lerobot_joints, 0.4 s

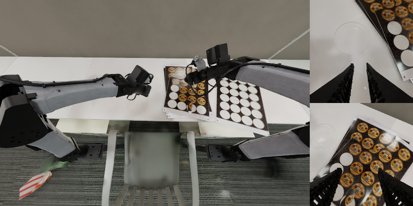R joints 21 103 77 -30 -5 -5, 424 -224 125, 49 27 -83, 46 -89 -2, 83. L joints -46 114 81 -22 -9 -16, 366 55 76, 48 -30 -82, -48 -88 4, 31. Camera 53 2 562, 40 0 -91, 1 -100 0
{"right_j1.pos": 20.9, "right_j2.pos": 102.7, "right_j3.pos": 76.8, "right_j4.pos": -30.3, "right_j5.pos": -4.8, "right_j6.pos": -5.1, "right_grip.pos": 88, "left_j1.pos": -45.9, "left_j2.pos": 114.4, "left_j3.pos": 81.0, "left_j4.pos": -22.4, "left_j5.pos": -8.6, "left_j6.pos": -16.1, "left_grip.pos": 33}

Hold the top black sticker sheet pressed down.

{"right_j1.pos": 23.4, "right_j2.pos": 115.4, "right_j3.pos": 79.5, "right_j4.pos": -13.6, "right_j5.pos": -6.1, "right_j6.pos": -6.5, "right_grip.pos": 88, "left_j1.pos": -55.7, "left_j2.pos": 119.3, "left_j3.pos": 95.8, "left_j4.pos": -29.9, "left_j5.pos": -3.6, "left_j6.pos": -6.1, "left_grip.pos": 18}
